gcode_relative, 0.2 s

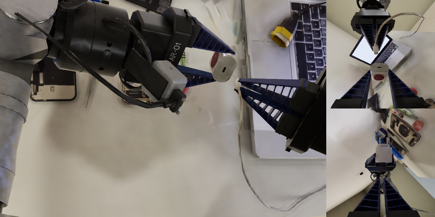R 283 -49 193, 50 82 -27, -62 12 -78, 10. L 327 -40 151, -13 -98 -16, -62 21 -75, 42. Camera 129 213 708, 23 -27 -94, -7 -96 26

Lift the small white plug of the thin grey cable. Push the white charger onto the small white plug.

T1 G91 G1 X1.6 Y2.8 Z2.0 A1.8 B0.1 C-1.0 S0.0
T2 G91 G1 X1.1 Y-2.7 Z1.1 A-0.7 B1.9 C0.5 S0.0
